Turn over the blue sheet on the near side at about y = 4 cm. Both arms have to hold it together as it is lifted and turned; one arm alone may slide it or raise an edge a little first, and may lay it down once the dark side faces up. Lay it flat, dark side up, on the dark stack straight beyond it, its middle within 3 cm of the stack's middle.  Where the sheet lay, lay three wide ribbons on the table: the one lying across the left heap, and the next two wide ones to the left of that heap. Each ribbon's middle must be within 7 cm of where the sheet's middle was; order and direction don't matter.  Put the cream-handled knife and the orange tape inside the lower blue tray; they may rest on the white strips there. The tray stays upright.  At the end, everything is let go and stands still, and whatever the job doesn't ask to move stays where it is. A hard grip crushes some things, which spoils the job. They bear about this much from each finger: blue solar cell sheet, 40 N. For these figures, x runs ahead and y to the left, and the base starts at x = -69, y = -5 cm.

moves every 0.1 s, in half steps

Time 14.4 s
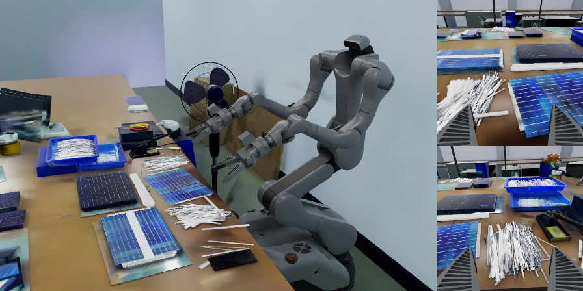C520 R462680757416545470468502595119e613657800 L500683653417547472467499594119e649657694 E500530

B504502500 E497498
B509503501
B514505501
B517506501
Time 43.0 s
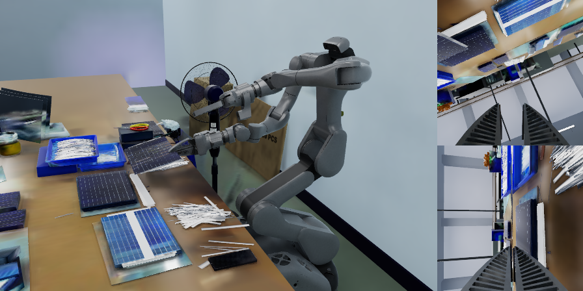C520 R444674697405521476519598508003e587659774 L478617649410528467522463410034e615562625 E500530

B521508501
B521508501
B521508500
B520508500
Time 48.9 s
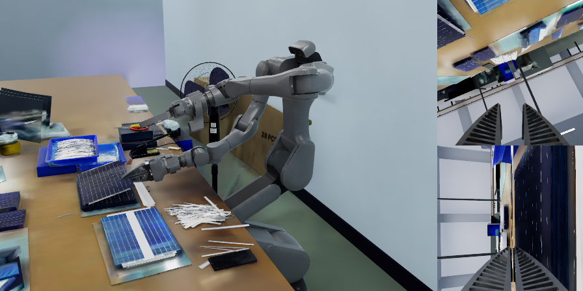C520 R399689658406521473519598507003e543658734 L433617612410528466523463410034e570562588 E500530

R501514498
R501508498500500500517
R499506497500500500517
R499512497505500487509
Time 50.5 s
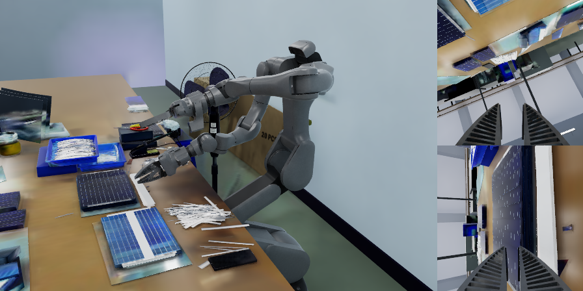C520 R413693663413542475539591514018e547662743 L433617612410528466523463410034e570562588 E500530

R509498505e515504499
Re508500495
hold
hold
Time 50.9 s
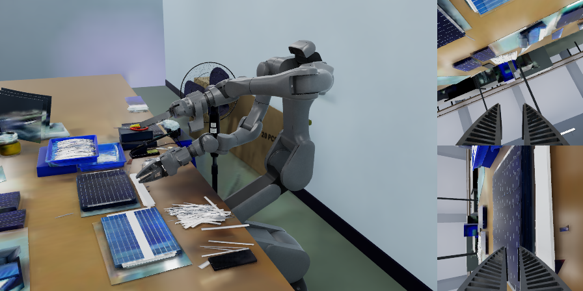C520 R414693664412541476538591515018e549663743 L433617612410528466523463410034e570562588 E500530

hold
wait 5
R507494528509504505525 L509516503510494491489
R516488555517508511525 L520532509518488479489
R523490564519510511513 L520528509521486478495
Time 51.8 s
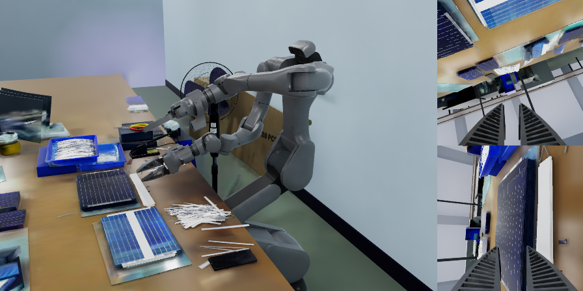C520 R415691669410539480535592520040e550663745 L435621613414537465524469408023e568560589 E500530

R523490566519510511500 L518528509521488478500
R521490565520510514500 L521530508521488478500
R521492565520510514500 L521528506521486478500
R523494566521510512500e533506514 L521530506521486478500e485464524
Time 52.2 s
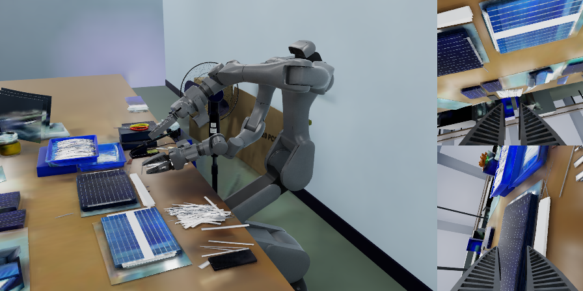C520 R419686684405530494526591532041e555665750 L441630616428560466529482406023e565556592 E500530

R523492566521510512500e538506512 L519530507519486477500e484460526
R527498561520510509500 L514518509520484482500
R524494562520510509500 L517524511520484482500
R522492568519510511500 L523534508519482484500
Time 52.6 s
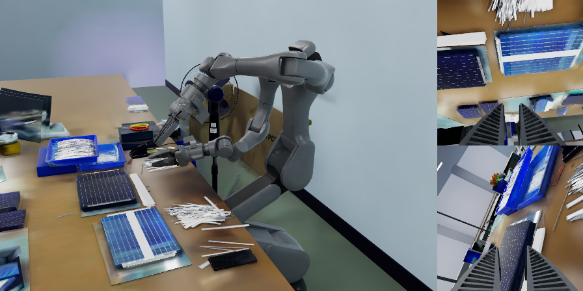C520 R424683697402521505521587544041e561666753 L446636618442575469538491408023e562551597 E500530

R523492566519510511500e552502504 L524538509516480485500e481474527
R523494566521508512500e561500497 L526542512516476485500e479470533
R530504556521506508500 L516522514516476491500
R527502559519506505500 L521532512514474490500
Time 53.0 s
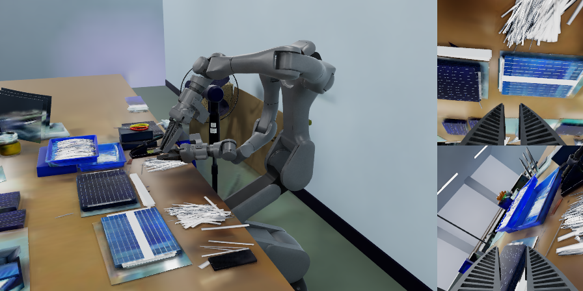C520 R428681710402512513517581556041e570666755 L451645621455584470552498415023e557548602 E500530

R523498564519506505500e547498517 L528544510513472488500e475490527
R523500564521502501500e557496519 L529546515512470490500e473486533
R529510555521500495500 L520534516510468495500
R525508558520498492500 L524540515510466495500
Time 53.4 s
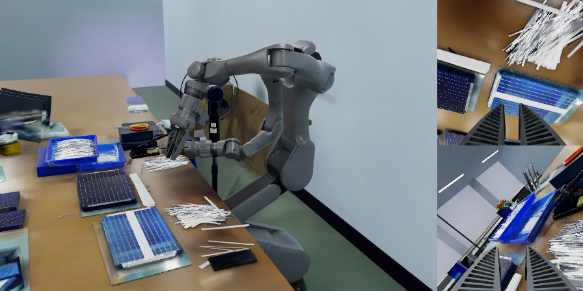C520 R432680723402509517518573566041e579666761 L457654624467590470570501429023e552547607 E500530

R523508564520496492500e549490546 L531550516509466493500e471498532
R524508562521494489500e559486543 L532550518509466493500e471492538
R529518555521494484500 L523538517508466496500
R525516558520492482500 L523542517508466495500
